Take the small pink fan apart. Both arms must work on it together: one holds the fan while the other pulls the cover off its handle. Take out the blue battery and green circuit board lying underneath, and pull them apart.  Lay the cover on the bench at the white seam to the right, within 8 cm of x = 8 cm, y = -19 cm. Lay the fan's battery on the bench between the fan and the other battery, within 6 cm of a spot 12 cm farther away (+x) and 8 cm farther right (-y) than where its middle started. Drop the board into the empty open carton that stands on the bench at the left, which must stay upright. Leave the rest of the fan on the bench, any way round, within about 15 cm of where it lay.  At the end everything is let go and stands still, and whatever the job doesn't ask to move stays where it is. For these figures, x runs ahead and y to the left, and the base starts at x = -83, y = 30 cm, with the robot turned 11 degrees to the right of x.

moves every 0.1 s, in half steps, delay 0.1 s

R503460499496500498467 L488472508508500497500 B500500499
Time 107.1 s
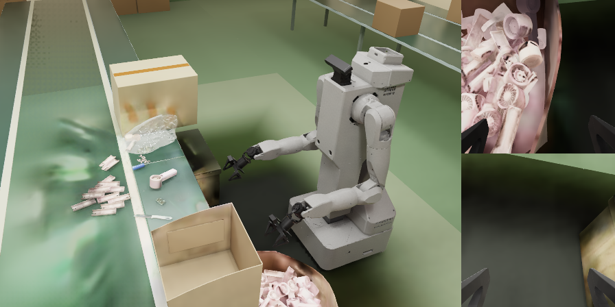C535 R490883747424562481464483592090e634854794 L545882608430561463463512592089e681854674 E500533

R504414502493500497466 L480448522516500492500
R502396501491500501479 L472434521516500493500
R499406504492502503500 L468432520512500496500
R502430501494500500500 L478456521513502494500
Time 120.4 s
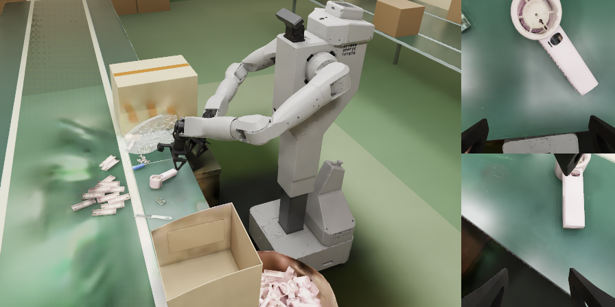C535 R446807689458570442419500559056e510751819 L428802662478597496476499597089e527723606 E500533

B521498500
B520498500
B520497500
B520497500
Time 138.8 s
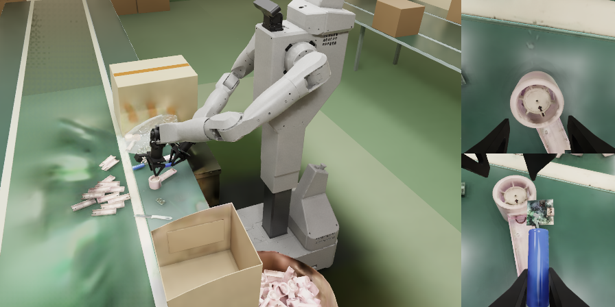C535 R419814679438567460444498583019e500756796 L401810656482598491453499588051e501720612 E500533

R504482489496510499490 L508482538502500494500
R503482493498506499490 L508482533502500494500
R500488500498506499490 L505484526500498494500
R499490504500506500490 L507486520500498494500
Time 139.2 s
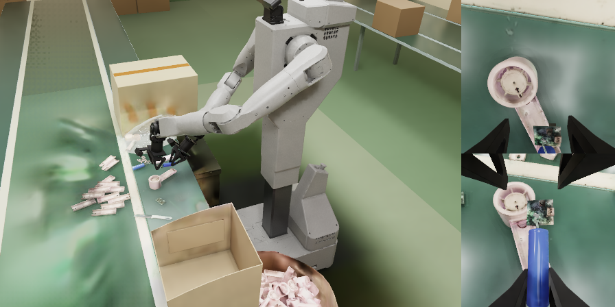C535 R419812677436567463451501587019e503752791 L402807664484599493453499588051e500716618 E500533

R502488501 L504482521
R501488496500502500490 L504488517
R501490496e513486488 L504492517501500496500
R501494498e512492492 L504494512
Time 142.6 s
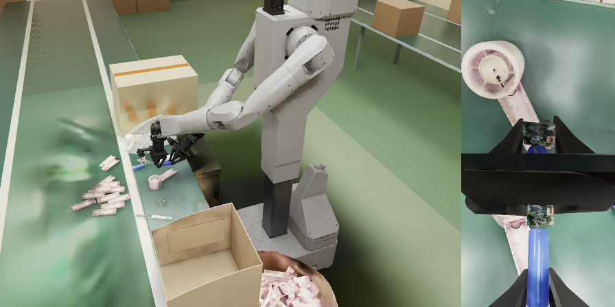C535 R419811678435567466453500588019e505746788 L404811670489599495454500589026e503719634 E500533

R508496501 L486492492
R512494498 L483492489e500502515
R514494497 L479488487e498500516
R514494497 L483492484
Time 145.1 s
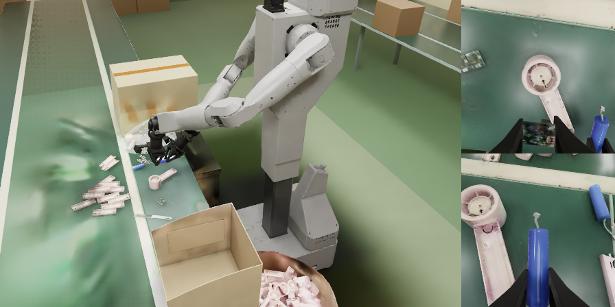C535 R410813687435568466453499588019e503741790 L405795654487599495454499589026e503704612 E500533

R483486493 L526466461
R486488488 L530464452
R483492493 L532460446
R485496494e493468474 L533464429e532454446
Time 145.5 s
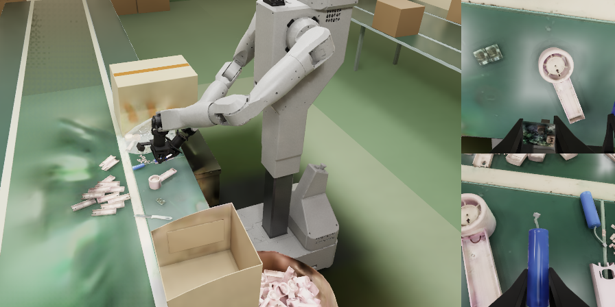C535 R407812687435567466453500588019e502735787 L411789649488599496456498590026e507697603 E500533

R486494492 L533460429
R491492486499500497490 L534456436
R494492487 L522470455
R494494487501500496490 L523472453
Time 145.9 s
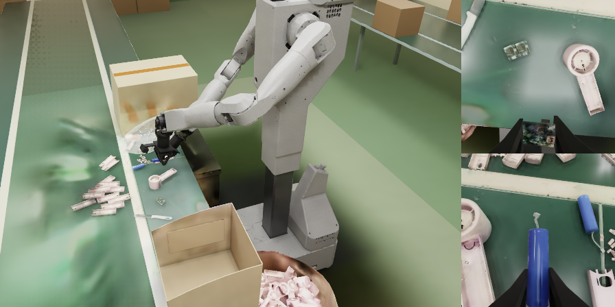C535 R404812687435568466454500589019e501731784 L417783637488599495455499589026e514691593 E500533

R491500490 L527466448
R490502487501498496490 L534462442
R494500489 L523474447
R494496489501498496490 L522472444
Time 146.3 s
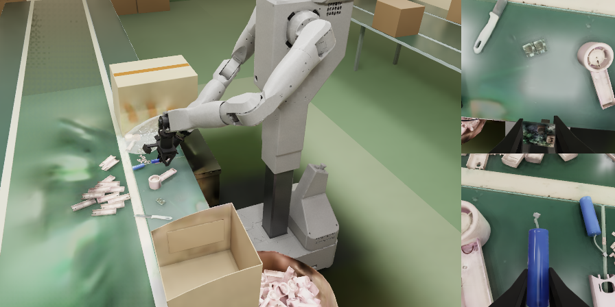C535 R403813687437570467453500588019e500730781 L422778628488599495455499589026e519687585 E500533

R492498488502498494490 L528468447
R489502485502498494490 L534464442
R492500488 L522474451
R496504490502500494490 L523476442
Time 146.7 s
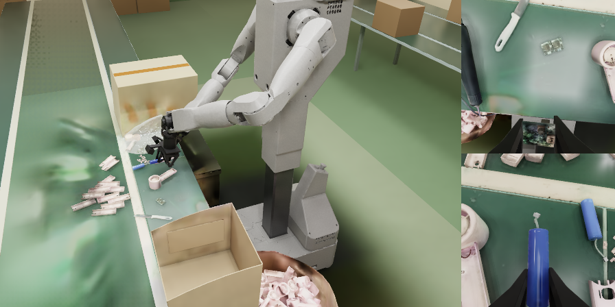C535 R400813685438571467452499588019e498728778 L428773619488599495455499589026e526682577 E500533

R496506490503500493490 L529472443
R493506486500498494490 L535466441
R494500487 L523474449
R494502489501500496490 L525478443
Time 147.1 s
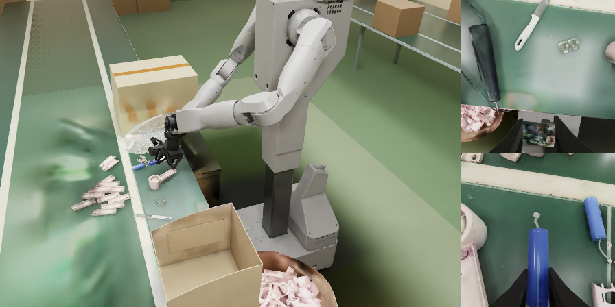C535 R399814685441574468452499587019e496728776 L433768609488599495455499589026e533679570 E500533

R495508491502500494490 L529474443
R494508487503498493490 L534470438
R494502487 L522476451
R494502489 L525478443
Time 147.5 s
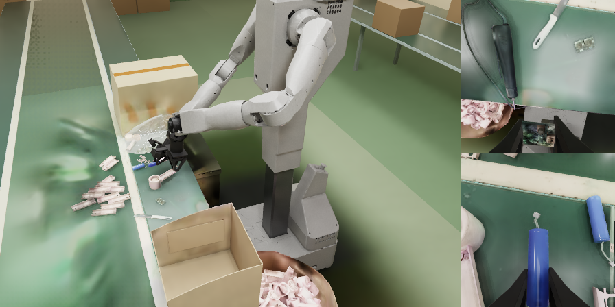C535 R398816684443576469451499587019e495728773 L438764599489599495455500589026e540676565 E500533

R494504487500500496490 L529478443
R494508487 L534472436
R494502487 L523478447
R494502487 L523480442
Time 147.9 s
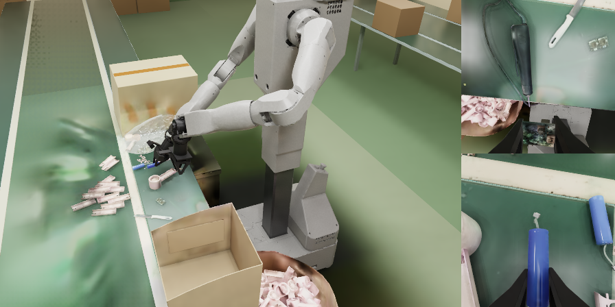C535 R397818684445578470451499587019e494727771 L443760589489599495455500589026e547672560 E500533

R496506490501500498490 L526480441
R494508489 L532478435
R496502488 L523482449
R494502487 L525484443
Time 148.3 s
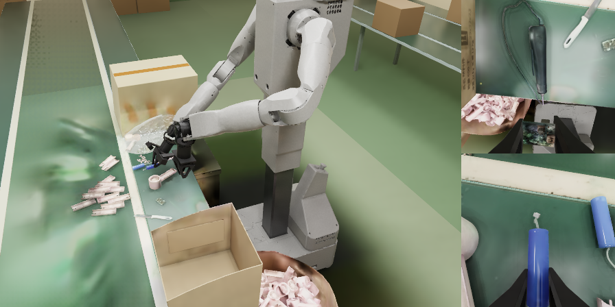C535 R396819683445578470452499587019e493727769 L448757579489599495455499589026e554669556 E500533

R492506488 L526484439
R491508486 L532482431
R494502487 L523486447
R495502485 L525490443
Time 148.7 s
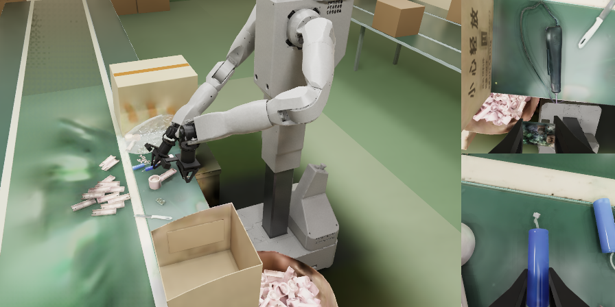C535 R394821682446579470452499587019e492727766 L453754568489599495455499589026e560666553 E500533

R492508488 L526494439
R491510486 L529494434
R491508486 L529496423497496503490
R493506484 L530498415496494505490
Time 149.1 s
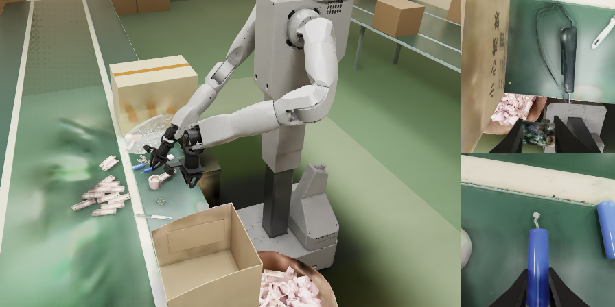C535 R393823681446578470451499587019e491727763 L457754558488599495455499589026e566664552 E500533

R493508486 L530502419495494507490
R496504488 L523502449497496503490
R497502490 L520506450496494505490
R499502493 L519510441494492509490
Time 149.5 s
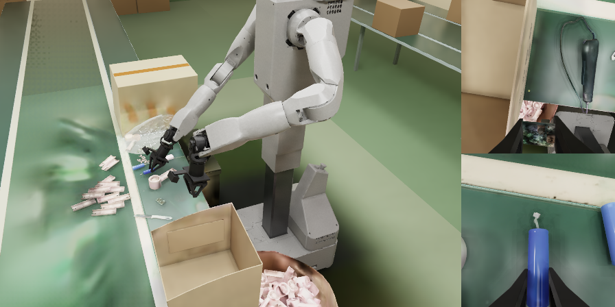C535 R391825681446579470452499587019e490727759 L461752544484598491453500588026e572662550 E500533

R498502488 L523512427491492511490
R499502491 L523508442494492509490
R499500491 L525508437492492510490
R499500491 L520510435492490514490
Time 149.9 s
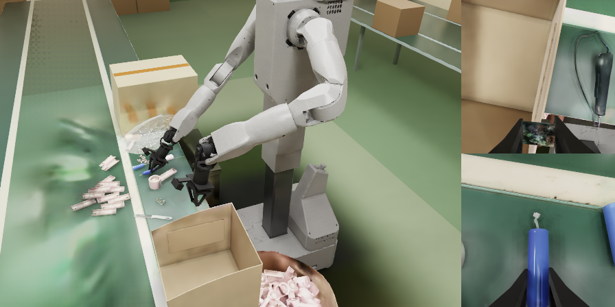C535 R391826680446578470452499587019e490727758 L464754533477596486449501586026e577662549 E500533

R501502492 L523514425490490515490
R501500492 L520512450494492509490
R502498490 L522510444493492508490
R501498492 L519510437492490514490
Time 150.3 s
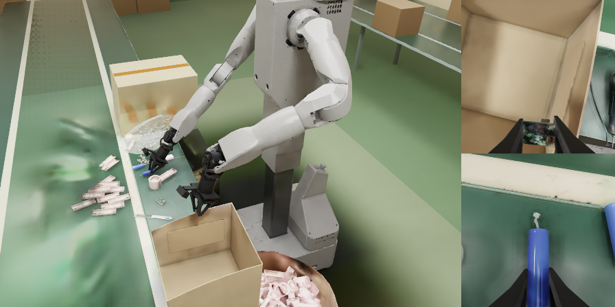C535 R391827680446578470452499587019e490727758 L467755521470593480445500584026e581662549 E500533

R501500492 L520512439490492513490
R500498494 L521514448492492510490e520510504
L519512452492492510490e518512503
R501498498500498500518 L515512474498494506524
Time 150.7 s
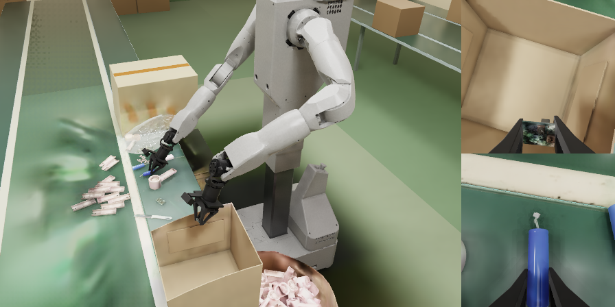C535 R391827679446578470451500587019e490727757 L468756511462589473441500581026e584662549 E500533

R501498498501500498518 L514512493500498500524
R498498499500500500517 L507504499500500500522
L502502501500500500505
L503502499
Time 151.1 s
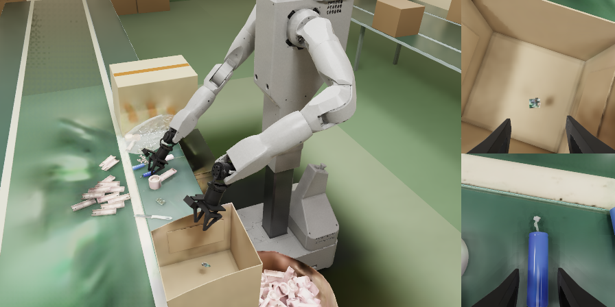C535 R391827679446578469451500587035e489727757 L469758509461588471440500580049e585663549 E500533

L504502500
hold
R507484503 L506492500
R512470507 L510484502
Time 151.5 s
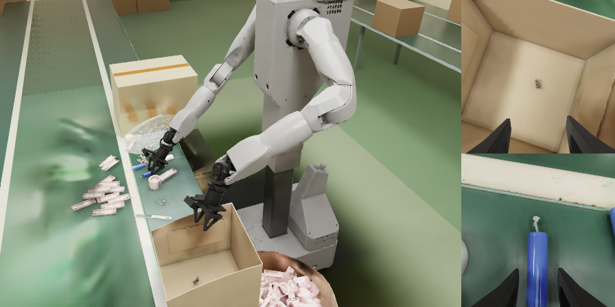C535 R391826679446578470451500587036e490727758 L470758509461588472440500580049e586663549 E500533

R517452507 L516476502
R516454524 L516470502
R509470525e517502539 L512476503
R509476521e516502530 L510480502
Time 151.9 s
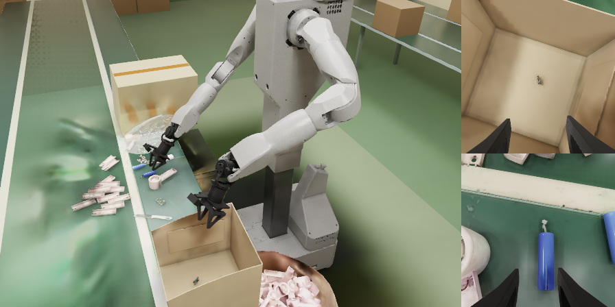C535 R394818678446578469451500587036e491727765 L473756510462588471440500580049e589661549 E500533

R513476516 L509482504
R520476504 L506480507
R512478509 L506480500
R501484513 L503484499
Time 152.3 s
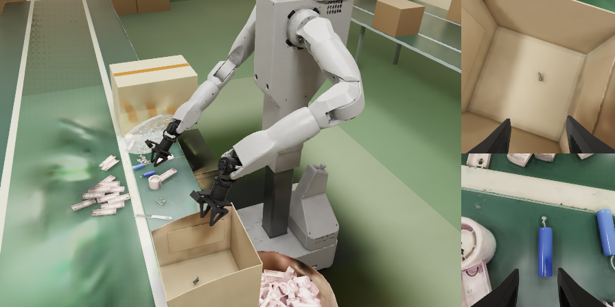C535 R396813679446578468450501587036e494728769 L475754511462588471440500580049e592660549 E500533

R500486515 L502486501
R504488510 L501486503
R508486507 L501486503
R505486509 L503486499
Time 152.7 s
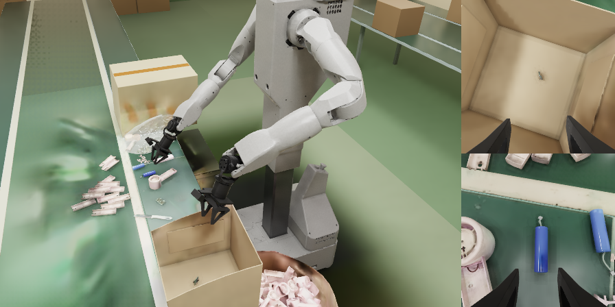C535 R397811681446578469450500587036e494727772 L476752511462588471440500580049e593659549 E500533

R504488510 L503486499
R500492511 L500488500
R499496508 L498492499
R500498506 L497494501
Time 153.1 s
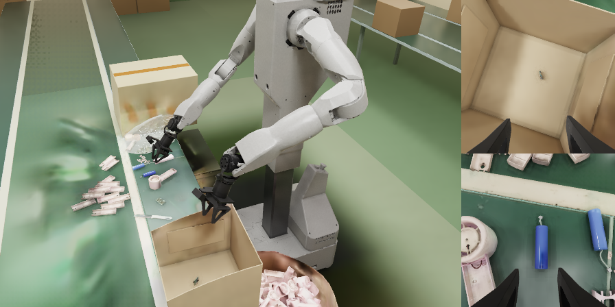C535 R397809681446578469450500587036e495727774 L477751511462588471440500580049e594658549 E500533

R500498506 L497494501
R500500504 L497494501
R499500502 L497494501
hold
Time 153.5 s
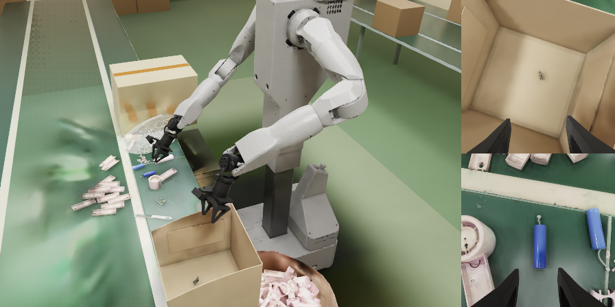C535 R397809682446578469451500587036e495727774 L477751511462588471440500580049e594658549 E500533

hold
hold
hold
hold
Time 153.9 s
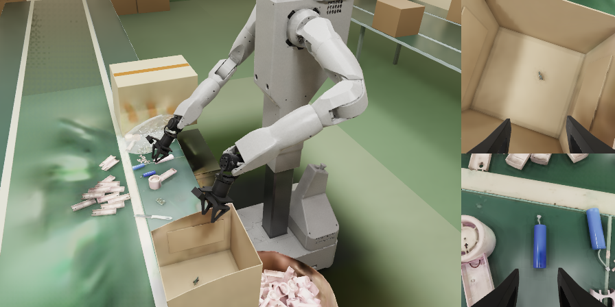C535 R397809682446578469451500587036e495727774 L477750511462588471440500580049e594658549 E500533

hold
hold
hold
hold
